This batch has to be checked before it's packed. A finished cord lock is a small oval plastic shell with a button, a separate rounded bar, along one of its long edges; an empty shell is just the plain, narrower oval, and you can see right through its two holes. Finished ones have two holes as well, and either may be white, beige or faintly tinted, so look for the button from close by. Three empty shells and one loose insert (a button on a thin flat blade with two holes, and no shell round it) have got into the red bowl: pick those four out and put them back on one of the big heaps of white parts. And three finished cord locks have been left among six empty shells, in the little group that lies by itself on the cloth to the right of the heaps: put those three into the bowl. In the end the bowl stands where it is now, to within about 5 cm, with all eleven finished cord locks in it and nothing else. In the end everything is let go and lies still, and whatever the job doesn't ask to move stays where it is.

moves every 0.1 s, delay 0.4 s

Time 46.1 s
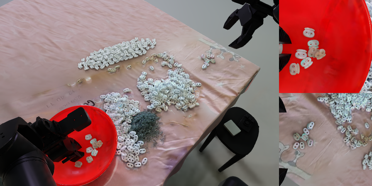C558 R582656400459591501503500600094e665617350 L448680300521597513551500414018e486583236

L500480499
L497469500
L497478500
L498491500
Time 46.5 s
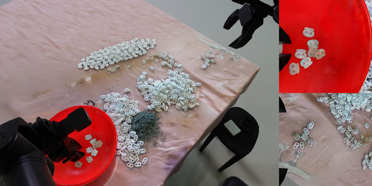C558 R582656400459591501503500600094e665617350 L449679300521597512551500414018e486582235

hold
L498498500
L498498500
L498498500
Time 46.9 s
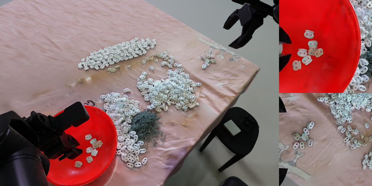C558 R582656400459591501503500600094e665617350 L449672300521597513550500414018e485576233

hold
hold
hold
hold
